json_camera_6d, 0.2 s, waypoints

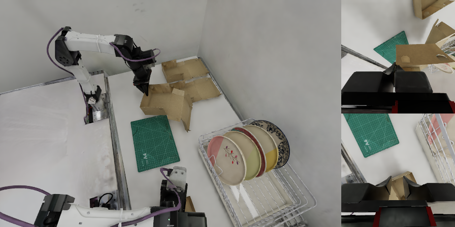R 11 301 601, 10 -18 98, 99 12 -8, 35. L -122 -107 812, 27 56 79, 95 -1 -31, 2. Camera 825, 0 -54 -84
{"right": {"position": [0.011, 0.301, 0.601], "rotation": [0.102, -0.977, -0.185, 0.990, 0.119, -0.081], "gripper": 0.035}, "left": {"position": [-0.122, -0.107, 0.812], "rotation": [0.167, -0.831, 0.531, 0.949, -0.010, -0.314], "gripper": 0.002}}

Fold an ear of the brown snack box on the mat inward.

{"right": {"position": [0.011, 0.301, 0.601], "rotation": [0.102, -0.977, -0.187, 0.990, 0.119, -0.081], "gripper": 0.036}, "left": {"position": [-0.165, -0.107, 0.817], "rotation": [0.329, -0.794, 0.512, 0.908, 0.116, -0.403], "gripper": 0.000}}
